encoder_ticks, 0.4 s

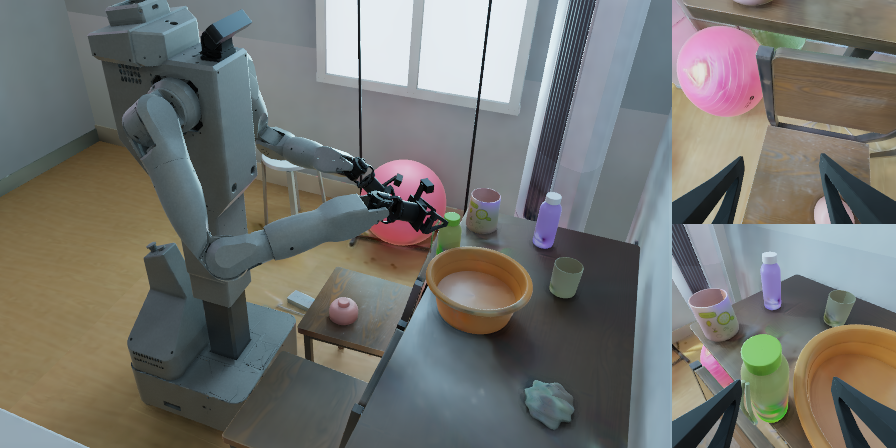R joints -40 -23 47 86 -42 -33 1, 749 55 570, 70 61 -38, 66 -75 1, 72. L joints -5 32 -12 -112 62 44 -46, 551 305 395, 68 12 -73, 18 -98 0, 61. Torso joints -295. Base. Camera 1008 -1390 1530, -31 77 -56, 93 37 0
1589,1787,2580,3031,1566,1673,2054,72,1987,2415,1913,778,2756,2551,1521,61,-295,0,0,2048

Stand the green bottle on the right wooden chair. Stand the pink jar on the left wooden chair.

1601,1812,2578,3032,1575,1667,2043,75,2112,2433,1938,817,2946,2652,1396,58,-295,0,0,2048
